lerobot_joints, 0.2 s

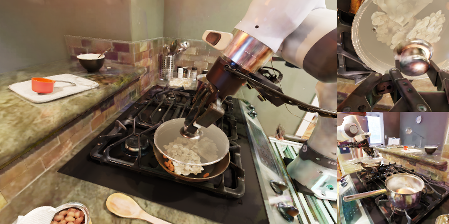R joints 15 -22 15 -149 -8 152 21, 446 236 172, 41 7 -91, -25 97 -4, 44. Camera 410 584 387, 24 -85 -48, -95 -30 6
{"j1.pos": 14.9, "j2.pos": -22.0, "j3.pos": 15.3, "j4.pos": -149.1, "j5.pos": -7.6, "j6.pos": 151.5, "j7.pos": 20.7, "grip.pos": 50}

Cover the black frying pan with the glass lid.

{"j1.pos": 14.0, "j2.pos": -22.9, "j3.pos": 16.6, "j4.pos": -150.2, "j5.pos": -8.8, "j6.pos": 153.0, "j7.pos": 23.7, "grip.pos": 4}
